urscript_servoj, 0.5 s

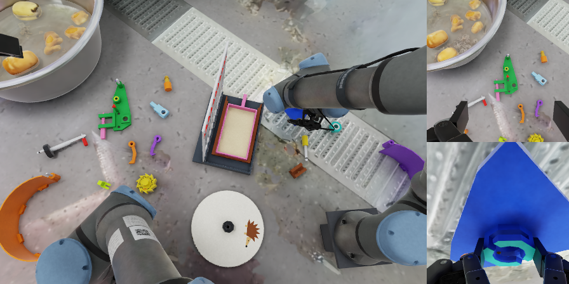R joints -61 -125 -113 -185 -73 40, 523 -335 71, 52 -5 -85, 24 97 9, 51. L joints -46 -53 -110 -84 70 41, 376 436 588, 51 0 -86, -2 -100 -1, 88. Camera 43 84 973, 34 -6 -94, -8 -100 3
servoj([-1.0678, -2.1857, -1.9701, -3.2317, -1.2672, 0.6913]) # right
rq_move(106) # right
servoj([-0.7951, -0.9237, -1.9217, -1.4659, 1.2172, 0.7099]) # left
rq_move(0) # left

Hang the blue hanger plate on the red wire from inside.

servoj([-0.9362, -2.0513, -2.1175, -3.0092, -1.3316, 1.1999]) # right
rq_move(223) # right
